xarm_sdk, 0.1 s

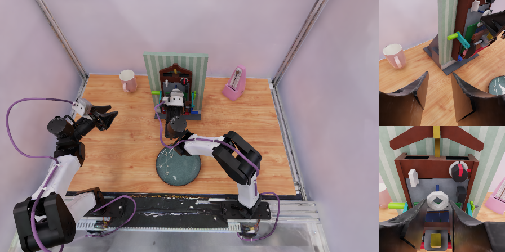R 416 0 263, 97 -2 23, -3 -100 0, 34. L 332 253 255, 80 -60 4, -60 -80 -1, 38. Camera -120 -49 917, 50 -1 -86, 1 -100 2
right.set_servo_cartesian([415.6, -0.2, 262.7, 0.7, -76.9, 177.9])
right.set_gripper_position(336)
left.set_servo_cartesian([331.8, 252.5, 254.9, -9.1, -87.6, 152.0])
left.set_gripper_position(376)

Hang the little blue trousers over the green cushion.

right.set_servo_cartesian([427.6, 2.3, 272.7, -5.3, -74.8, 183.7])
right.set_gripper_position(0)
left.set_servo_cartesian([331.8, 252.5, 255.1, -11.9, -87.5, 154.7])
left.set_gripper_position(373)
